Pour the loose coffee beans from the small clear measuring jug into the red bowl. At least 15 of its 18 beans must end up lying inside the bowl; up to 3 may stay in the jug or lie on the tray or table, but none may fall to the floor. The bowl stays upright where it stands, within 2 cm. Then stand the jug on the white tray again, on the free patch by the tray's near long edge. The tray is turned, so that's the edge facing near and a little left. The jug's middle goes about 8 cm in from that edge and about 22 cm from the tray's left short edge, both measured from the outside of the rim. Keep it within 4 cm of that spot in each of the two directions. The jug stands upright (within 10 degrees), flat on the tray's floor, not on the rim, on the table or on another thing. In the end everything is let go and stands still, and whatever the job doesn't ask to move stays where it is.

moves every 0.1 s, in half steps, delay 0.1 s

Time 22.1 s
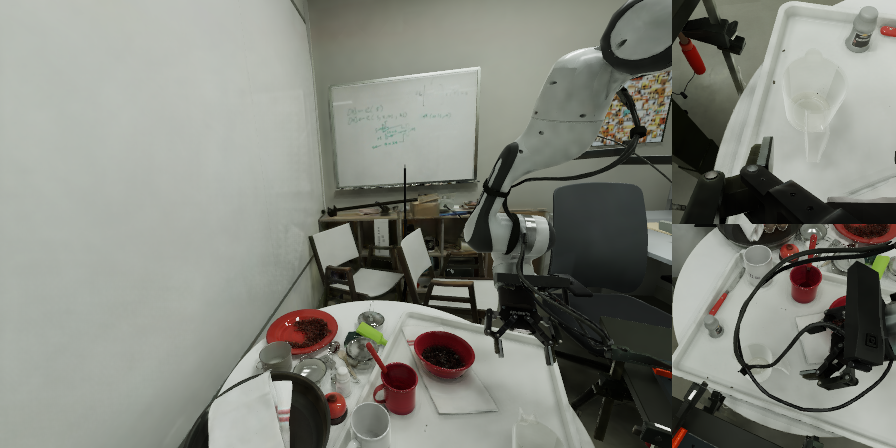C515 R590617369477569431405500532083e619466360

hold
hold
hold
hold
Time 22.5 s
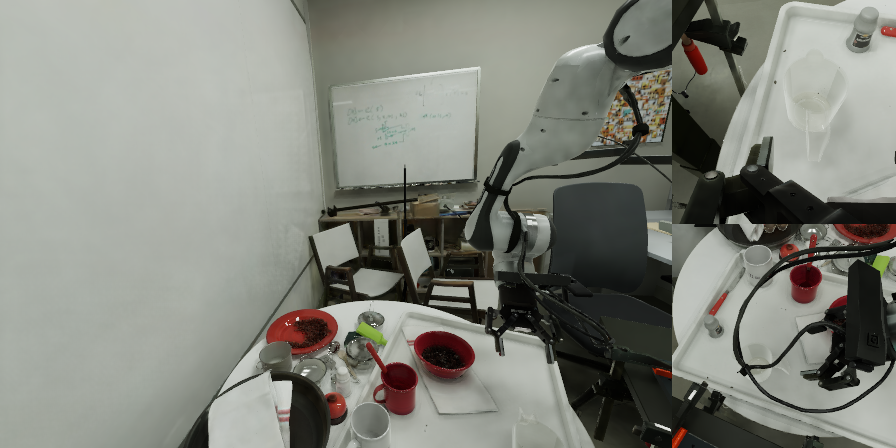C515 R591617369477569432405500532083e620466360

hold
hold
hold
hold
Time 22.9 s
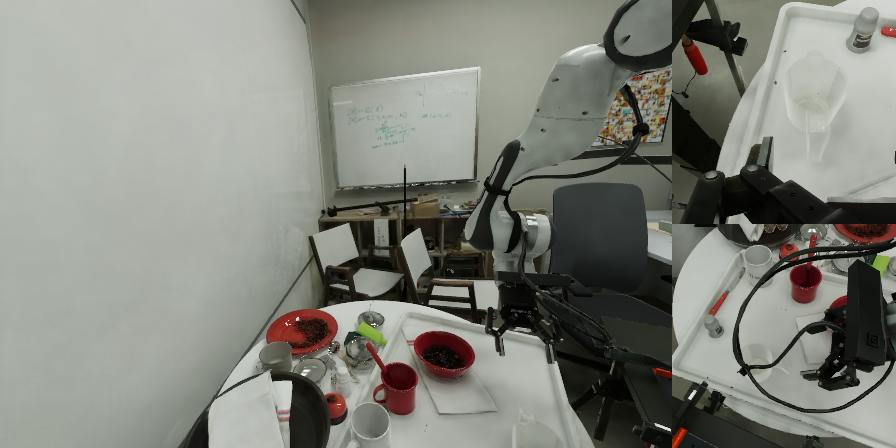C515 R591617369477569432405500532083e620466360

hold
hold
hold
hold
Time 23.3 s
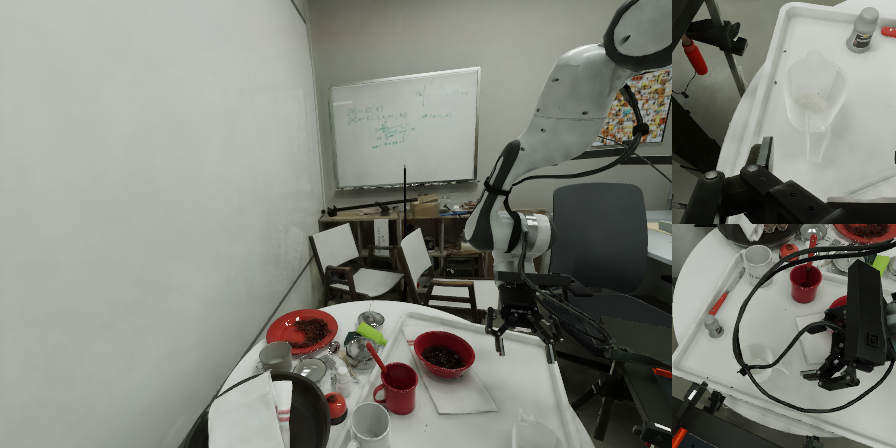C515 R591617369477569432405500532083e620466360

hold
hold
hold
hold
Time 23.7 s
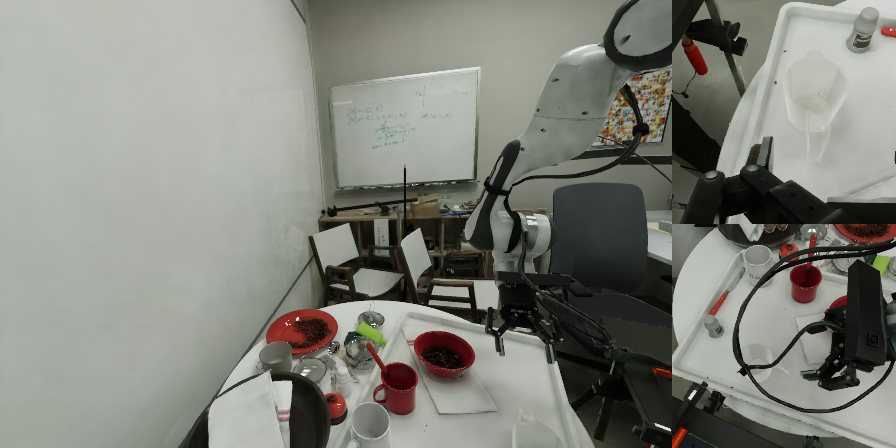C515 R591617369477569432405500532083e620466360

done
